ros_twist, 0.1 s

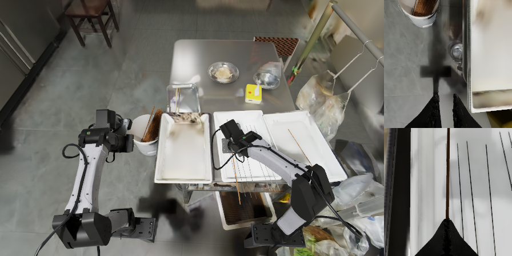R 352 -121 118, 48 -2 -88, 6 -100 5, 2. L 281 315 215, 40 -14 -90, -2 -99 15, 18. Camera -105 41 951, 55 3 -84, 5 -100 0

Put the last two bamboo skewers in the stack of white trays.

right_twist: {linear: {x: 0.011, y: -0.139, z: 0.005}, angular: {x: 0.00, y: 0.00, z: 0.00}}
right_gripper: {position: 0.000}
left_twist: {linear: {x: 0.000, y: 0.000, z: 0.000}, angular: {x: 0.00, y: 0.00, z: 0.00}}
left_gripper: {position: 0.017}
